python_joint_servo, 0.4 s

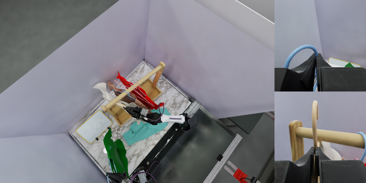R joints 42 105 112 27 18 -14, 447 8 557, 80 30 52, 33 -94 3, 7. L joints -21 77 141 -47 -40 16, 241 337 646, 91 34 23, 37 -92 -9, 5. Camera 286 58 1478, 19 -20 -96, -73 -68 0
right.servo_j([0.728, 1.838, 1.960, 0.474, 0.309, -0.238])
right.gripper.move(0.007)
left.servo_j([-0.358, 1.348, 2.466, -0.823, -0.690, 0.280])
left.gripper.move(0.005)

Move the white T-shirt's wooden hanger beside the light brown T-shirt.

right.servo_j([0.687, 2.056, 2.276, 0.345, 0.281, -0.200])
right.gripper.move(0.000)
left.gripper.move(0.000)
